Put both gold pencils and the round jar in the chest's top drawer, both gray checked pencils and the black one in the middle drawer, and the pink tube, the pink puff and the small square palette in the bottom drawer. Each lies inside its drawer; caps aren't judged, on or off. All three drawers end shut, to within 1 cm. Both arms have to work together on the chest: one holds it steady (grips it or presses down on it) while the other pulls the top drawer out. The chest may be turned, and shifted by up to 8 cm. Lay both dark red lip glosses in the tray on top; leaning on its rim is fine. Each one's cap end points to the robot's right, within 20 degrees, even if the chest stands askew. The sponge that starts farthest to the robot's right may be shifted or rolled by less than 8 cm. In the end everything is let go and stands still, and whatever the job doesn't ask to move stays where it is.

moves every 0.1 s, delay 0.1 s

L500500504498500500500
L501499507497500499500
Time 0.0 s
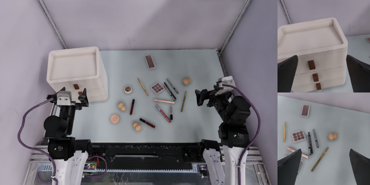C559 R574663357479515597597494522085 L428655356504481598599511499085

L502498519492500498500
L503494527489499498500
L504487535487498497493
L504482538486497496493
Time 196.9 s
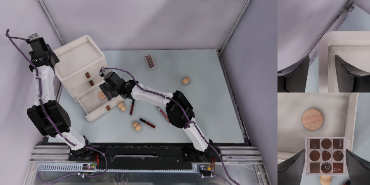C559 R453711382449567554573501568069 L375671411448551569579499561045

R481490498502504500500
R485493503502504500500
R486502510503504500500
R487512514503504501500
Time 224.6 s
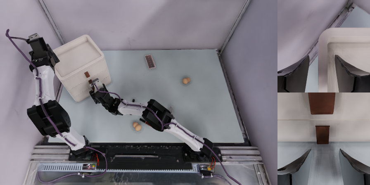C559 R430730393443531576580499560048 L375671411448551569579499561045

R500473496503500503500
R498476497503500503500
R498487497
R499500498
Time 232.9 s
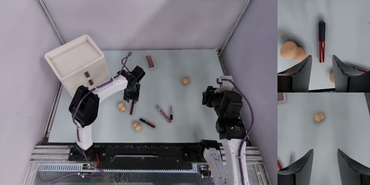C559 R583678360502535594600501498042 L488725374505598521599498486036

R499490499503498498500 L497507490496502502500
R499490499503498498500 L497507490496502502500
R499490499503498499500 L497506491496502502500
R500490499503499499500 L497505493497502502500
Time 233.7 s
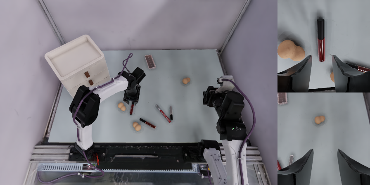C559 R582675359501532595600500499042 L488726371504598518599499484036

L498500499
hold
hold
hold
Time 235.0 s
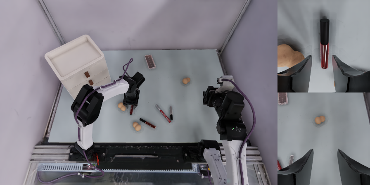C559 R582675359500532595600500500042 L486735369502599515599501484036

L506507507503500498500
L505508507503500498500
L505507506503500498500
L505505506503500498500
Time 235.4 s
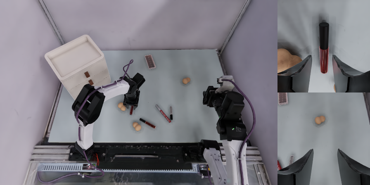C559 R582675359500532595600500500042 L486737369502599515599501484036

L505502506503500498500
L505501507503500498500
L505501506503500498500
L505500507503499498500
L505501506503499498500
L505501506503499498500
L505500506503499498500
L505501506503500498500
L505501506503500498500
L505500506503500498500
L505500506503499498500
L505500505503499498500
L505501505503499498500
L504501505
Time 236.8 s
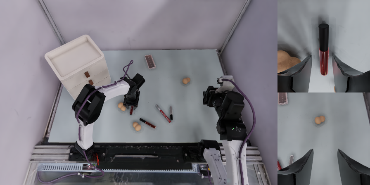C559 R582675359501532595600500499042 L487738369502599515599500484035

L503501504
L503501504
L503501503
L502500503
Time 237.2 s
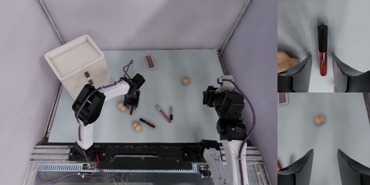C559 R582675359501532595600500499042 L487738370503599516599499483035

L502500503
L502501503
L502501503
L502500503
L502501503
L502501503
L502500503
L502500503501499500465
L502501503501499500465
L501495502501499500478
L499489499500499501487
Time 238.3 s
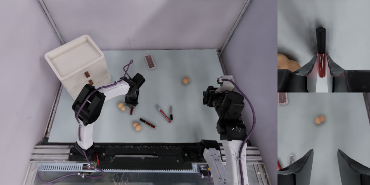C559 R582675359501532595600500499042 L488738371504598518599498483014

L499478499500499501487
L499467499500499501487
L496457501501503503490
L494448502503508504490
L482438508506514507490
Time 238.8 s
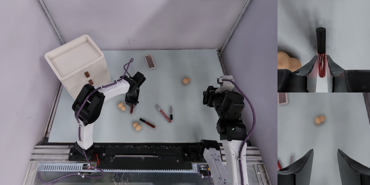C559 R582675359501532595600500499042 L489733372505598518598499482014

L470430513509519510490
L457423521511522511490
L462437516508517510490
L454438518508517511490
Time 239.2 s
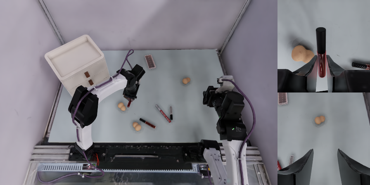C559 R582675359501532595600500499042 L484718378504596527594505466014

L451438517507519513490
L446430519509522514490
L456439513508517511490
L455433511509518511490
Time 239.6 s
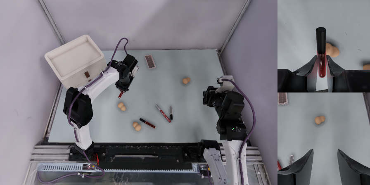C559 R582675359501532595600500499042 L473706386501594534587516453014

L455431509508520513490
L450425512509524514490
L458438507508518511490
L455438504508518512490
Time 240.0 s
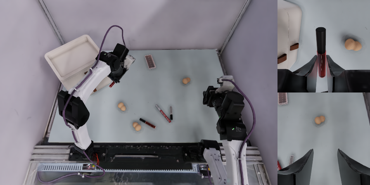C559 R582675359501532595600500499042 L463691393501590543576527440014

L455438504508520513490
L451431510510524514490
L445432516512525514490
L444439517511526515490
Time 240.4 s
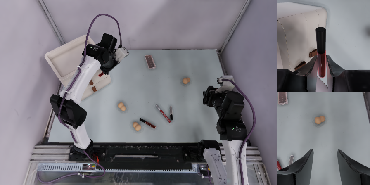C559 R582675359501532595600500499042 L451676400500585552561541432014

L451452516509526514490
L459460516508525512490
L466470517507524510490
L469477521507523508490
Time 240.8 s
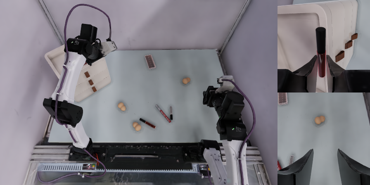C559 R582675359501532595600500499042 L435666407501580559542554427014

L470482526507523508490
L472485530508523507490
L474488531509525507490
L477489530510525506490
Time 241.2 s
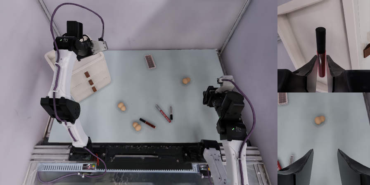C559 R582675359501532595600500499042 L424666416505579562524559423014

L484488523509523505490
L493492517508521504490
L500496511507520504490
L504502505506515502490
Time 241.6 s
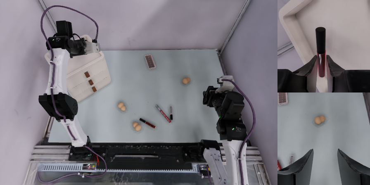C559 R582675359501532595600500499042 L417667423512575565508565424014

L505507500503510500490
L503501496504506499490
L502487495506504499490
L502484493506503499490
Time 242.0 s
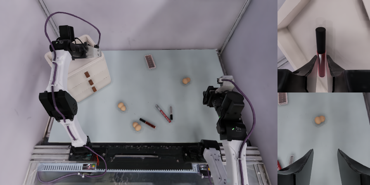C559 R582675359501532595600500499042 L418675425516576563501564423014

L501487492505502499490
L501490492504502498490
L501493491503502498490
L501493491502502498490
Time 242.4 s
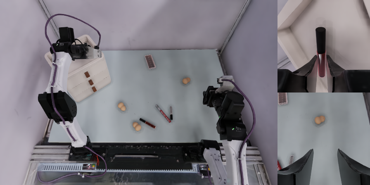C559 R582675359501532595600500499042 L418675425516574566501566425014

L501493490
L501493490
L501493489
L501493489
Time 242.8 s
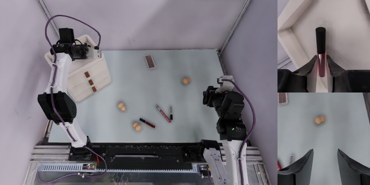C559 R582675359501532595600500499042 L418675426516573567500568426014

L502493489
L501493489
L502494490
L502494492
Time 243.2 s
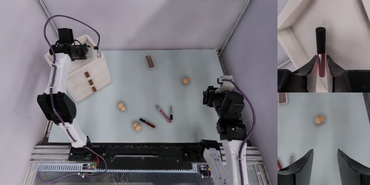C559 R582675359501532595600500499042 L418674424518573566501567426014

L501496496
hold
hold
L500501502
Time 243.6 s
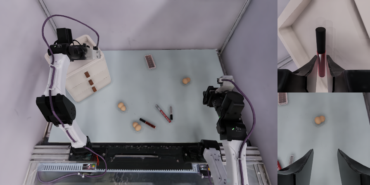C559 R582675359501532595600500499042 L419673422518573566501567426014

L500501502
L499501502
L500501502
L500501502
L500501502
L499501502
L499501502
L500501502500500500514
L500501502500500500514
L499495502500500500513
L499489502
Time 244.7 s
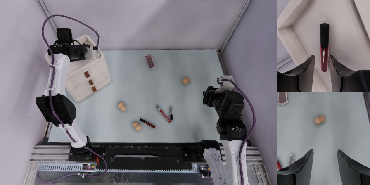C559 R582675359501532595600500499042 L419673422518573566501567426027

L500476502
L500465501
L508468492497501503500
L515479481494502505500
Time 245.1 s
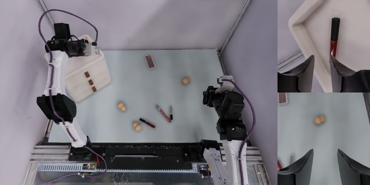C559 R582675359501532595600500499042 L418662425518569570500571429027

L525496469489503506500
L533505464488504506500
L533503463489503506500
L531500460491502506500
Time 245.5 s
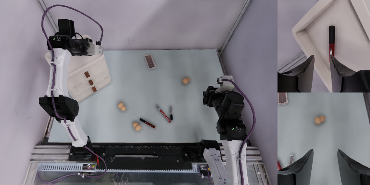C559 R582675359501532595600500499042 L428662418519576562492564424027

L529501458492501506500
L529505456491500505500
L520506466492499504500
L518509468492498504500
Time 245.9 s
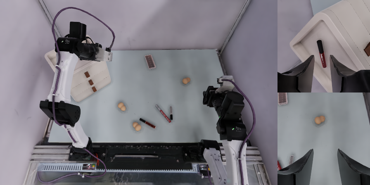C559 R582675359501532595600500499042 L440662408519580556485559421027

L519513468492498504500
L525517464491499505500
L521511469493499504500
L519510470494498504500
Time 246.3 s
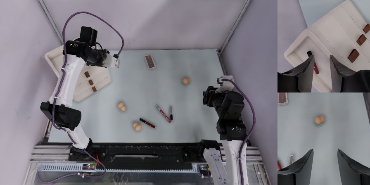C559 R582675359501532595600500499042 L449667401519585550480553418027

L517513470493498504500
L521519467491498505500
L518514472493499504500
L517516472493499504505
